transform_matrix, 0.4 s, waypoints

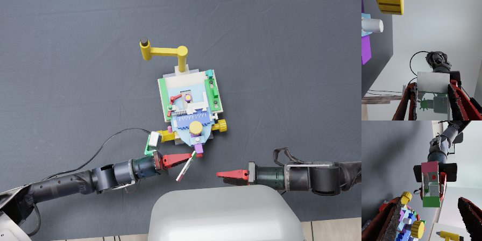R 230 -76 226, 14 92 -37, 20 34 92, 55. L 289 15 194, 12 -98 13, 4 13 99, 34. Camera 169 47 1035, 26 -3 -97, -10 -99 0
right matrix: -0.969 0.204 0.139 0.230 0.203 0.339 0.919 -0.076 0.141 0.918 -0.370 0.226; gripper: 0.055
left matrix: 0.992 0.038 0.124 0.289 0.118 0.134 -0.984 0.015 -0.053 0.990 0.128 0.194; gripper: 0.034

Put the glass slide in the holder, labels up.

right matrix: -0.969 0.205 0.138 0.230 0.203 0.339 0.919 -0.076 0.141 0.918 -0.370 0.226; gripper: 0.056
left matrix: 0.991 0.051 0.124 0.288 0.116 0.138 -0.984 0.014 -0.067 0.989 0.131 0.191; gripper: 0.000
